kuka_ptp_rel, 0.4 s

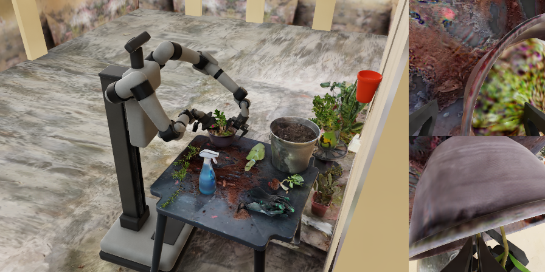R joints -32 -3 -98 -90 -101 15 -66, 302 257 119, 62 37 -69, -23 93 29, 6. L joints -44 52 -60 -71 5 -2 -78, 384 277 81, -38 -32 -87, -93 12 36, 81. Camera 807 -1468 1299, -26 78 -56, 95 32 0

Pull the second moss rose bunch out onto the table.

R: PTP_REL {A1 -1.76, A2 1.51, A3 0.76, A4 -3.23, A5 1.04, A6 -0.59, A7 -0.88}
R: GRIP(3.6)
L: GRIP(80.1)
